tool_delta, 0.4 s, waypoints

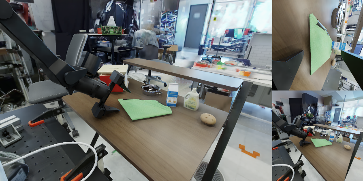R -49 264 482, 74 56 38, 49 -83 26, 85. Camera 311, 1 41 91, 100 -2 0

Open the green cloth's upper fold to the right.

R512501501500501500501
